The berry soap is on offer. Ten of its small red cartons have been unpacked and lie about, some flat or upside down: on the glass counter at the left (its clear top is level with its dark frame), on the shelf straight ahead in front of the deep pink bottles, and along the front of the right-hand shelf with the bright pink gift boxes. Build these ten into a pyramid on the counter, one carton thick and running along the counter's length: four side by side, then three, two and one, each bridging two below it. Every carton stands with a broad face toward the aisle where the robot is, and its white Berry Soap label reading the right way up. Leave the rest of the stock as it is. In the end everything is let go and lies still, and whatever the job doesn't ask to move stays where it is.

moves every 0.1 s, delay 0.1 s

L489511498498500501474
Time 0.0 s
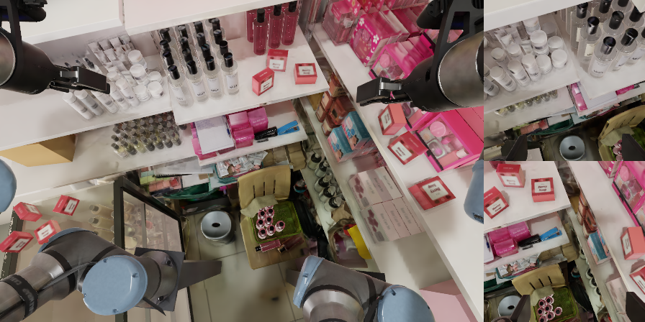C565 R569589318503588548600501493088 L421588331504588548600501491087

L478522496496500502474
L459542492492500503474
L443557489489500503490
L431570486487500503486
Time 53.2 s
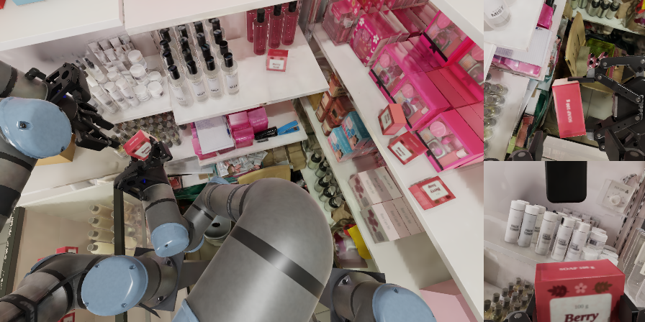C565 R424639327454516588582470548071 L417620321528595511549496413061

R498500499 L502501501
hold
hold
hold
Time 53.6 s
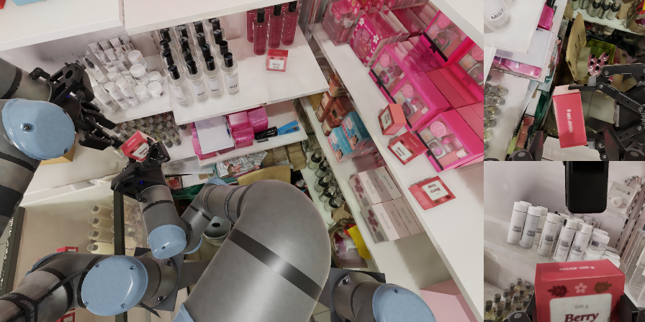C565 R422639326454515588582470548071 L419621322528595512549496413061

hold
L503513503
L506525506
L509538508
L512547509
L512546508
L511543506
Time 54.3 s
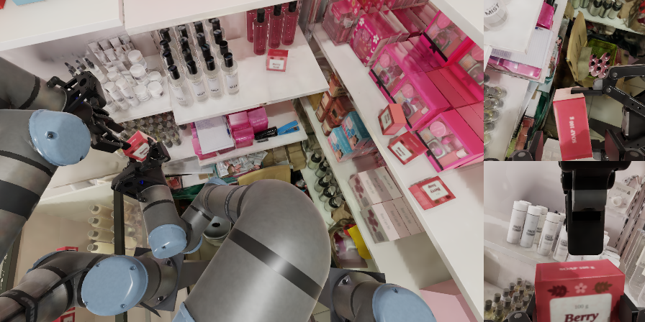C565 R422639326454516588582469548071 L421629324528595512549496413061

L509535505
L507528503
L505518502500499500460
L503510501500499500460
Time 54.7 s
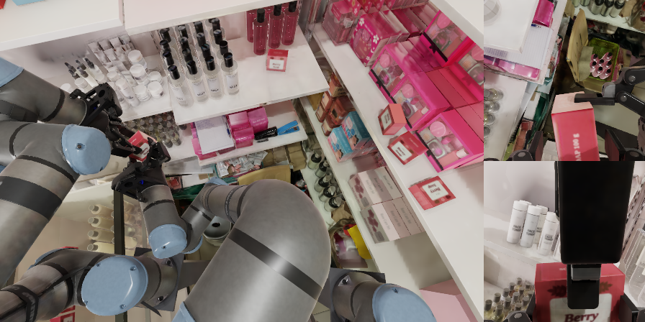C565 R423639326454516588582469548071 L423638325528595512549496413061

L502505501500499500460
L501502501
L500501500500500500460
L499500501500500501464
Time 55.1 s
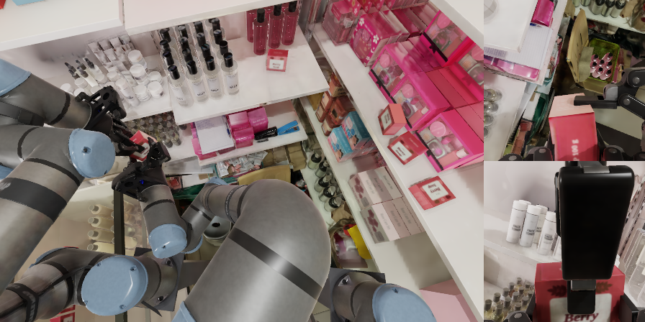C565 R423639326454516588582469548070 L424639325528595512550496413035

L499500501500500501466
L499500501500500501466
L499500500500500500466
hold
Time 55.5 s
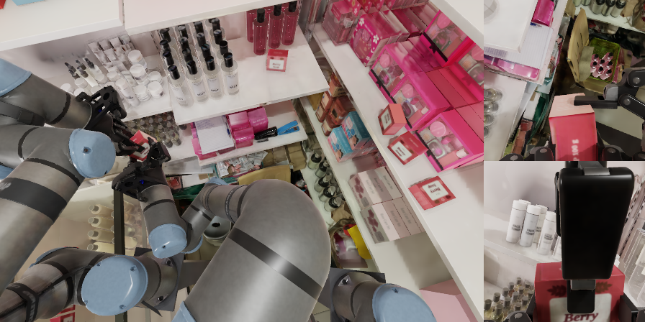C565 R423639326454516588582469548070 L424639325528595512550496413033

R499499499
R499499498500500500518
R499499498500500500518
R506497487500500500518
R513495476500500500518
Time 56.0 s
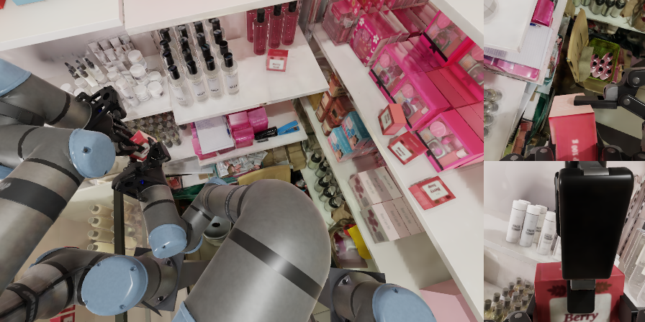C565 R423639326455516588582469548070 L424639325528595512550496413033

R527496477499501501518 L494489500
R540499483498502501506 L488478498500499501490
R558504501497505501500 L473478496499494501490
R573508517496507502500 L458481494498490501490
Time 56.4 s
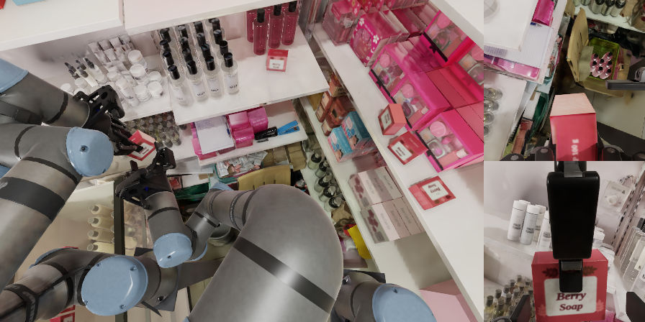C565 R428639321455516588583470548088 L422638325528595512550496413033

R586509535496510503500 L444498483497484500490
R594509547496513504500 L433512473495480500490
R597507558496515505500 L431528452493477499490
R597506565495516506500 L432539434491475499490
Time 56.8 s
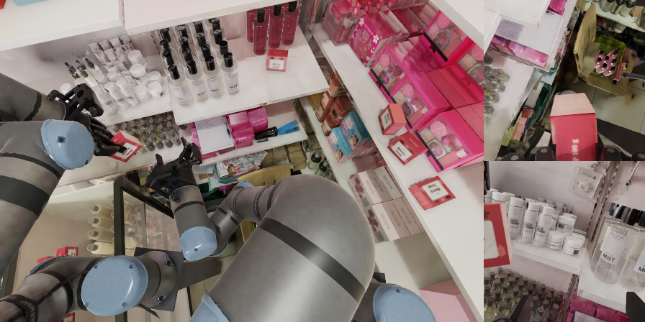C565 R444640327460518590586473543088 L412635323526596513558495418033

R597504569495517506500 L436546421490475498490
R596504572495517507500 L439551412490474498490
R596503573496517507500 L441553408490474499490
R596503574496517508500 L442555406490474499490
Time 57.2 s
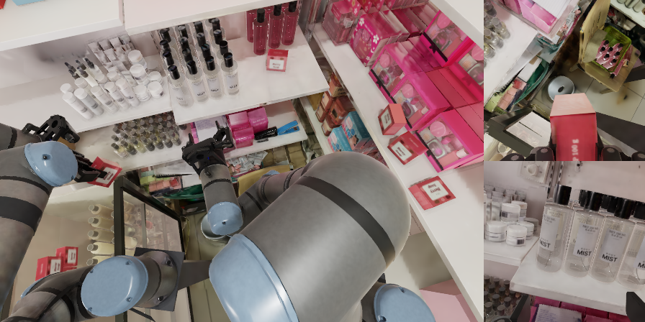C565 R471642345473520594593480531088 L394647304524596511575488435033

R596502574496517508500 L443555405490474500490
R596502574496517508500 L445555404491474501490
R595503575496517508500 L446554403491473502490
R594503576496517508500 L448554401491473503490
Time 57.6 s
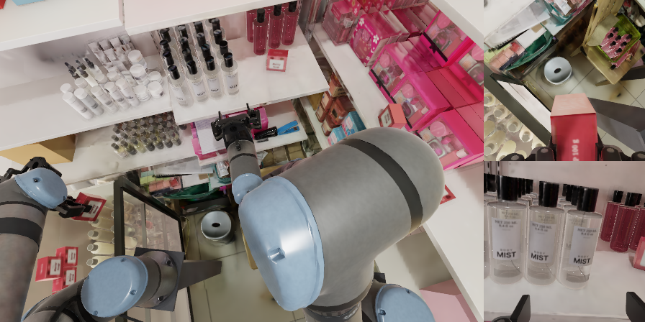C565 R493643363486522596598487517088 L380660282522597508587484454032

R589503581497516509500 L449553400490472504490
R585503584497515509500 L450553399490472505490
R572505582497513508500 L452552397490472505490
R560506578498511507500 L453552396490472505490
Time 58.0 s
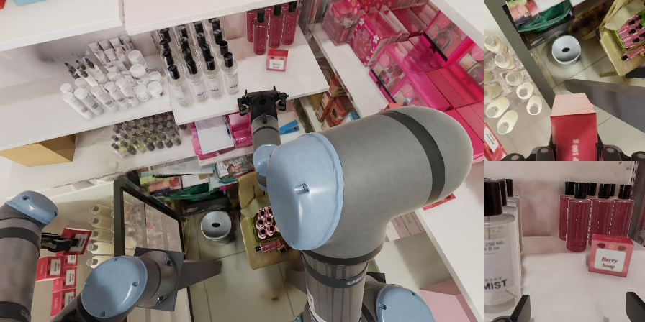C565 R515643382497524597600494504088 L367673258518598505596484476032

R543507567498508505500 L453551398491473506490
R530508557499506504500 L452550401492473506490
R518507540499504502500 L446548417494474508490
R510505525 L440545433496475509490
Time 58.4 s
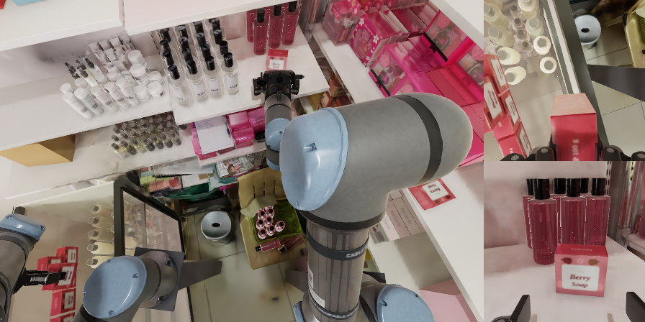C565 R526644399503525597600499497088 L355685234512599500599488500032

R505504514 L437542456498478510490
R502503507 L436541474499481510490
R501502503 L448539487500486508490
R501502502 L460537494500490506490
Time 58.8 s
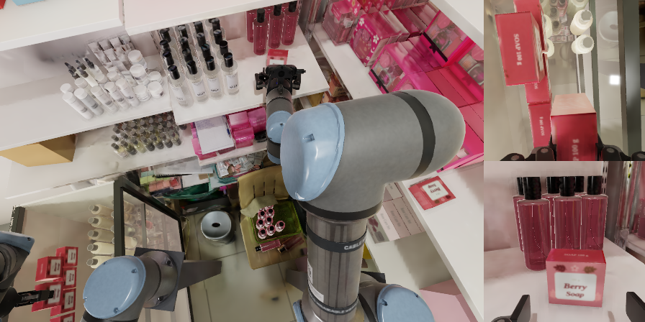C565 R528645404505526597600500495088 L341696222505600500598496519032

R501502501 L475527498500494504490
L485518499500497503490
L492510499
L495504499
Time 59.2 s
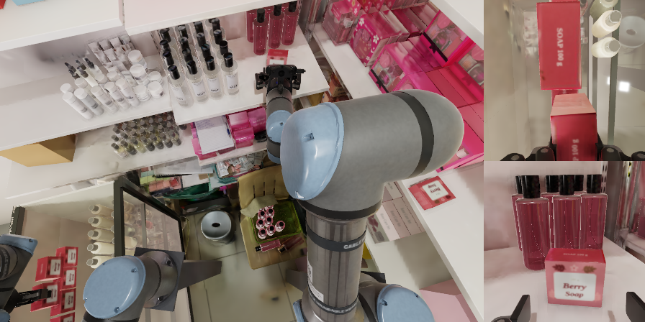C565 R528645404505526596600500495088 L334703221501600500597499525032

L497502499
hold
hold
hold
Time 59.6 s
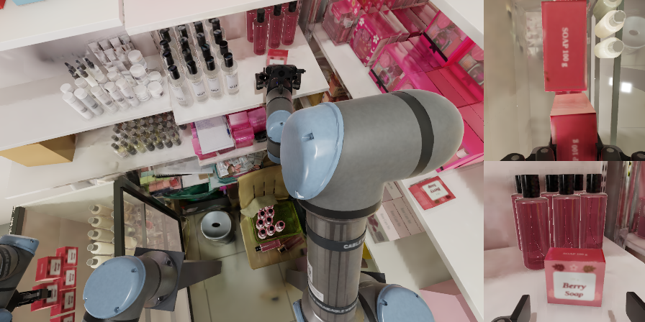C565 R528645404505526596600500495088 L333704221500600500597500525032

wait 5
R501504516500506500500 L500504504
R502509532500511500500 L498508507
R503512543500511500500 L498510508
R505515548500509500500 L497511508
R505513542500506500500 L498510506
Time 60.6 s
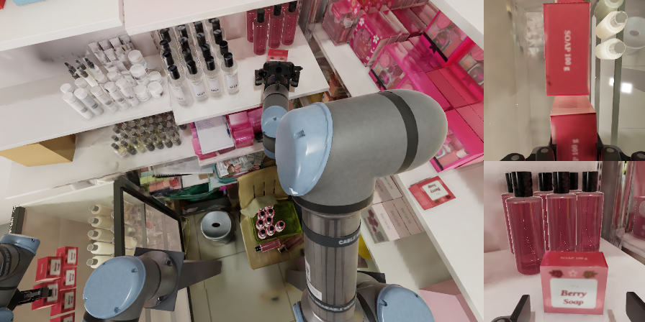C565 R529647410511526596599500489088 L332705221500600500597500525032

R505511536500503500500 L499508504
R503508524500501500460 L499507502500500500522
R503505515500501500460 L500505501500500500522
R501503508500500500460 L500504501500500500522
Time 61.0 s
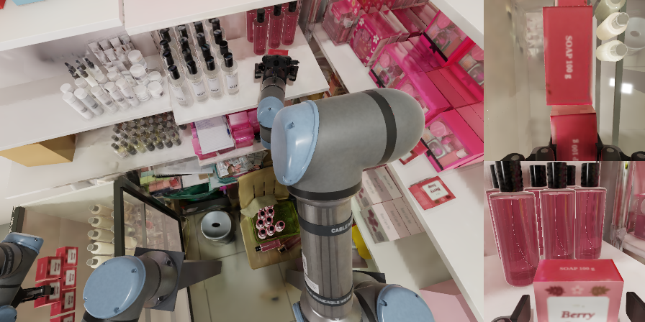C565 R530649419514526596599500485088 L332707222500600500597500525032

R501502504 L501503501500500500522
R500490502500500500460 L501486501500500499520
R500478500499500500460 L501469501
R498471488500499500460 L507453511501503498508
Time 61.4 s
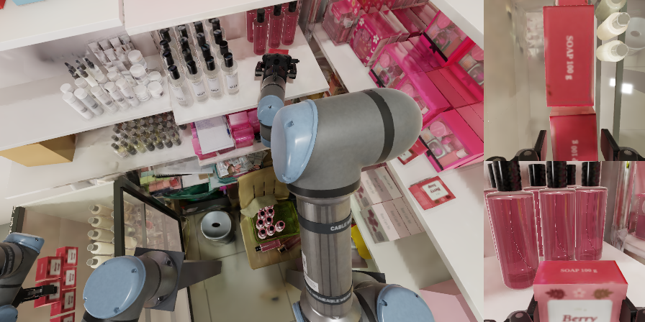C565 R530649420514526596599500485069 L332707222500600500597500525054

R495465477500498499460 L512442521501507498508
R489472453500496497490 L526437541503513496508
R482479433501494496490 L537434558504519495508
R474486415501492495490 L547433571505524493500
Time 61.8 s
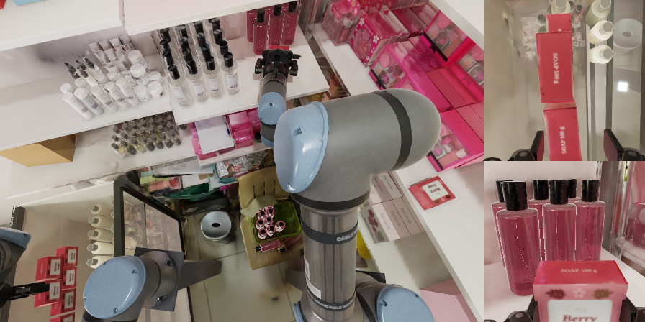C565 R529642415513526596599499487069 L334694227502600501598498520060

R467490402501490494490 L554433579506527493500
R455493399501488494490 L559434583506529492500
R446494399500487493490 L561434585507529493500
R433496406500486493490 L563435585507530493500
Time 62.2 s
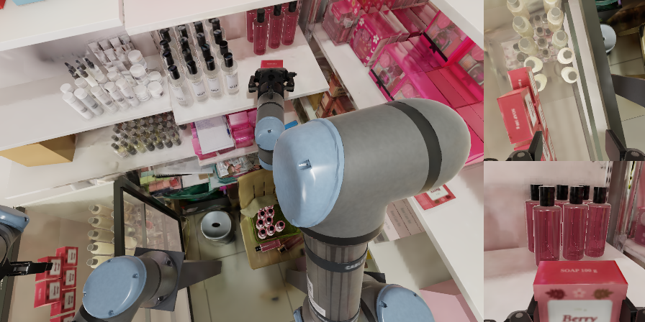C565 R521640393507525597600494495069 L346678246508600504600492499062

R423497413501485493490 L565435584507530493500
R413498421501485493490 L566435583507530494500
R406499428501484493490 L567434583507530494500
R402499433501484493490 L568434582507529495500
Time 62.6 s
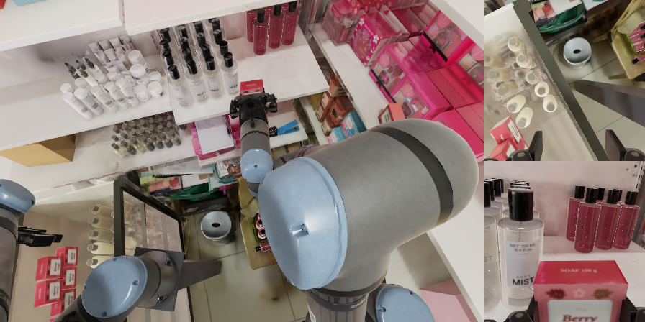C565 R503640372496525597599488507069 L360662266515599507596487474062

R399499436501484493490 L569434581507529495500
R398500437501483493490 L570433579508529496500
R397501438501483493490 L571433578508529496500
R396501438502483493490 L572433577508529497500
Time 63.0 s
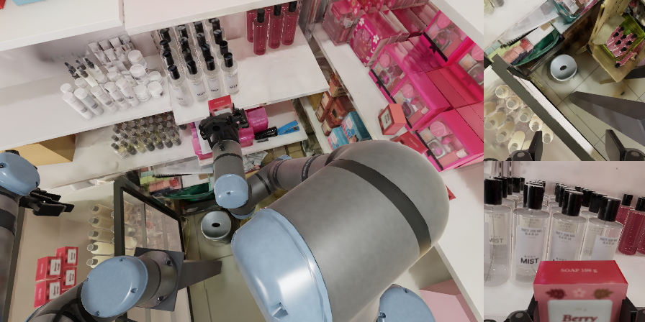C565 R479639356484524596596482520069 L376646286521597509586486450062

R396501439502483493490 L572433577508529497500
R396501439502483492490 L575433574508529498500
R395501440501483492490 L578433571509529499500
R401500445500484493490 L578442560509527500500
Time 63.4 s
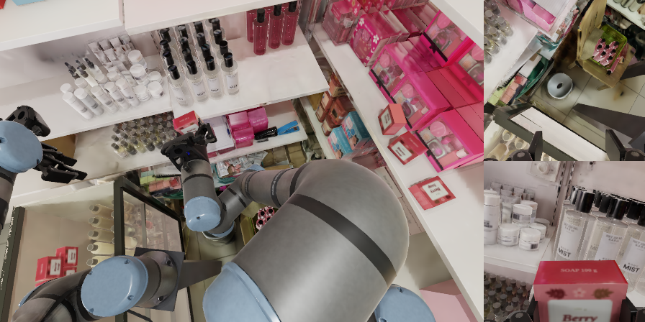C565 R454640342472524593591476534069 L393630305525596510571489430062

R407499451500486493490 L576450549509525500500
R422499461499489495490 L565470536508519500500
R435498469499491495490 L554489525506514500500
R455498479499494497490 L537498516504509500500
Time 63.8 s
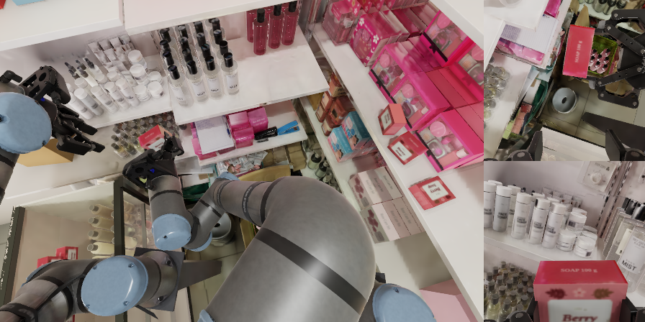C565 R432640330463526589585471544069 L410618318527596511555494417062

R472499487499496498490 L523502509503505500500
R485499493 L512503504501503500500
R492500496 L506502502
R496500498 L503502501
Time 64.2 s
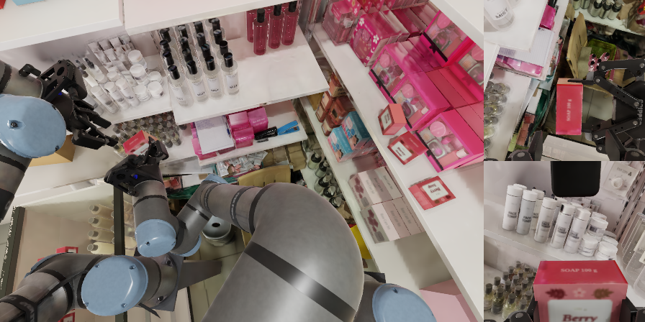C565 R424639326460528587583470548069 L417618321528595512550497414062

R498500499 L502501501
hold
hold
hold
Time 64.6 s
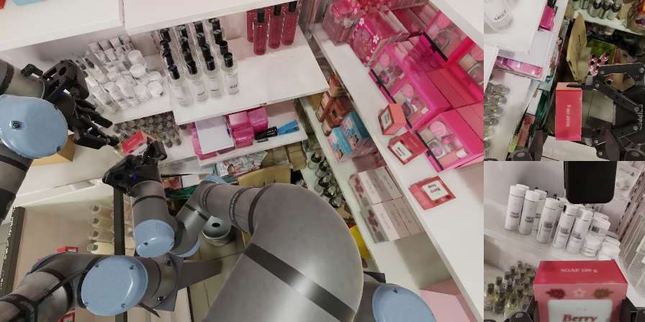C565 R422639326459528587582470548069 L418618321528595512550497413062

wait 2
L503513502
L507526505500501500500
L511540507
L514549509
L513548508
L512544506
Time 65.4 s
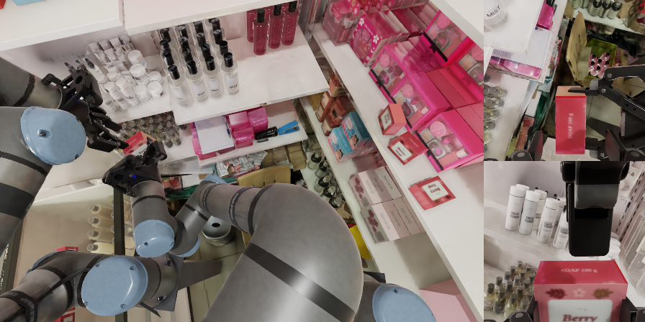C565 R422639326459528587582470548069 L420626323528595512549497413062

L510536505
L508529503
L505519502500500500460
L503511501500500500460
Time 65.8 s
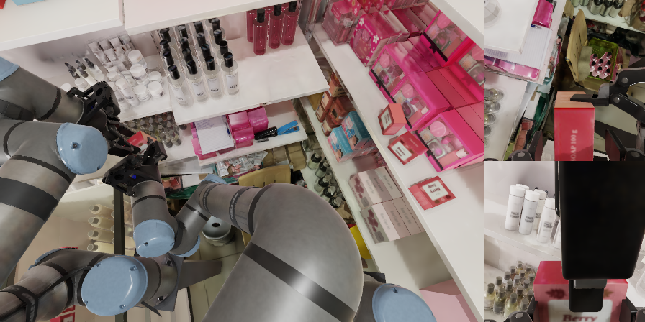C565 R423639326459528587582470548069 L423636324528595512549497413062

L501505501500500500460
hold
L500500500500500500460
L500500500500500500464
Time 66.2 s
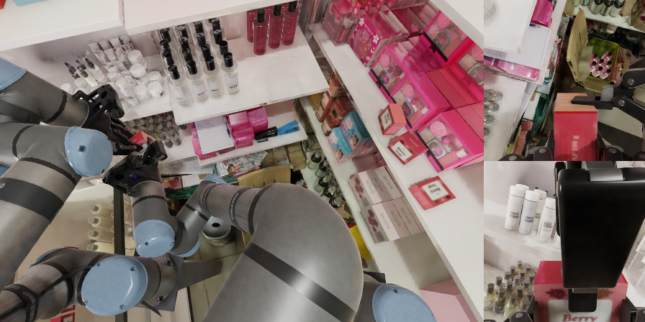C565 R423639326459528587582470548069 L423638325528595512549497413034

L500500500500500500467
L500500500500500500467
R500500499500500500519 L500500500500500500467
R500499499500500500519
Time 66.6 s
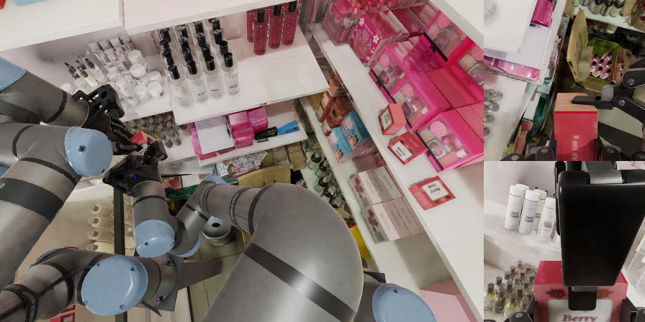C565 R423639326459528587582470548069 L423638325528595512549497413032

R506496487500500500519
R513492475500500499519
R529492471500500494519 L494489499
R543493472501500489507 L489477498
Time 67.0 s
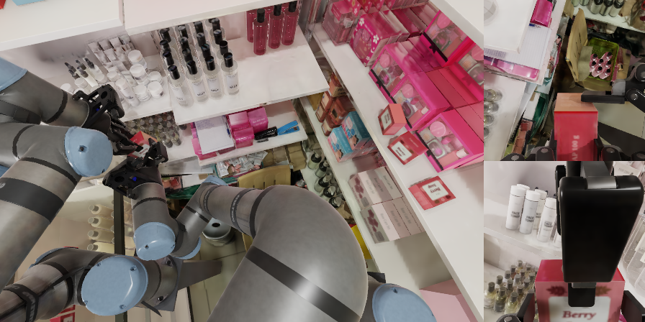C565 R424639323459528587582470548085 L423638325528595512549496413032

R566500482501500479500 L472476498500495500490
R584506491501501470500 L458478498499491501490
R601511500500501462500 L445492489498486500490
R611515504500502457500 L436505479496482500490
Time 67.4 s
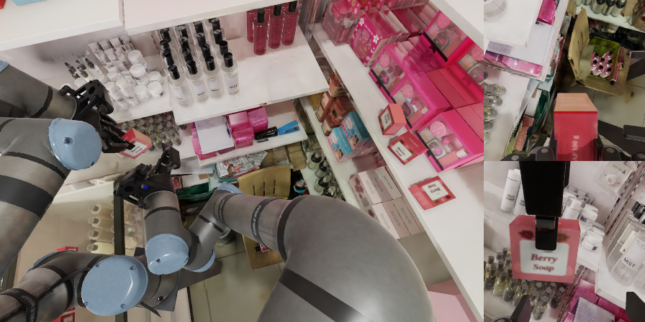C565 R438638319464533587577457548088 L418633324527595512551496414032

R617516507499502454500 L435520457494480499490
R620517508499503453500 L437531438492478498490
R621517509498503452500 L442540420491477497490
R622517509497503452500 L446545409490477497490
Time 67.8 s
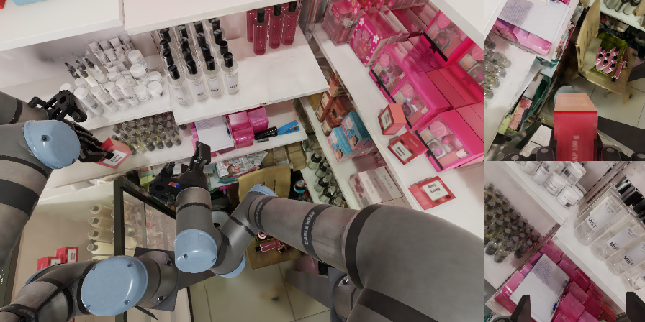C565 R465641320480544588557432546088 L402637316526596512564492424032

R622517509496502451500 L449548403490477497490
R622516509495502452500 L450549400490476498490
R622516509493503452500 L451550398490476498490
R622515508491503452500 L452550397490476499490
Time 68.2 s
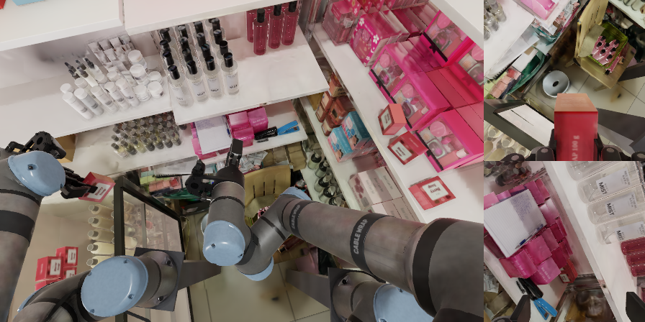C565 R494645323501549587526416547088 L389648293526596509578485439032

R623513507489504452500 L454550396490475500490
R623512507488504452500 L456550395490475501490
R623510505486505452500 L458550394490475502490
R623509504484506452500 L459550394490475503490
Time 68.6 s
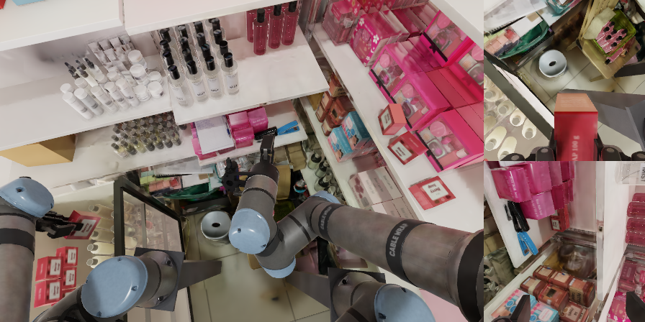C565 R524649326524550583493416553088 L377660268524597506588481458032

R623508502481506454500 L461549392490474504490
R623507501478507455500 L462549391490474505490
R623507498475508456500 L464547390490475506490
R623505495474508457500 L465547389490475506490
